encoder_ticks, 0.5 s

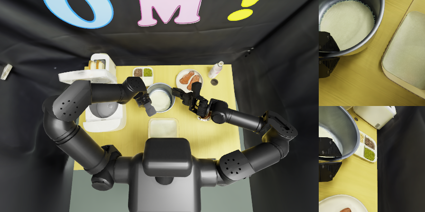R joints -66 -72 93 -134 -104 2 -26, 429 -66 135, 55 60 -58, 41 -80 -44, 11. L joints 40 159 30 -124 30 3 -39, 336 110 117, 3 -4 -100, -45 89 -5, 11. Camera 152 7 1029, 19 2 -98, 0 -100 -2
1301,1230,3107,523,862,2073,1753,11,2505,3855,2385,634,2391,2085,1606,11

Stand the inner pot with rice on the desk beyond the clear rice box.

1319,1243,3119,542,883,2058,1765,0,2540,3845,2392,637,2372,2107,1610,0
